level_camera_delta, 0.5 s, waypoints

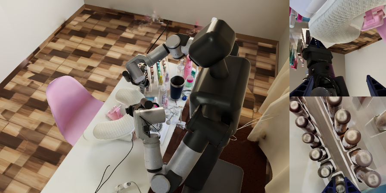R -17 1150 1055, 16 87 46, 95 0 -33, 13. L -42 945 733, -19 71 68, -96 0 -27, 69. Camera 1217, 0 76 64, 100 0 0

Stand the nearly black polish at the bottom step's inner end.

R499501500500500500515 L500500500500500500501
